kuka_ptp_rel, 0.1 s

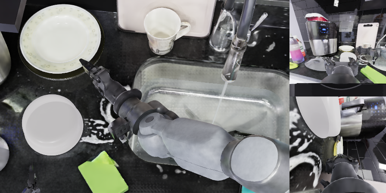R joints 14 74 -105 54 27 -6 34, 786 -1 54, 86 46 -22, 19 10 98, 4. L joints 74 -77 -31 -116 -9 28 5, 531 196 117, 95 -17 -26, -18 -98 1, 89. Camera 185 -27 1154, 39 -9 -92, -23 -97 0

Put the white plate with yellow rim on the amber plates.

R: PTP_REL {A1 0.58, A2 -0.16, A3 0.00, A4 0.64, A5 0.16, A6 -0.41, A7 -0.97}
R: GRIP(16.4)
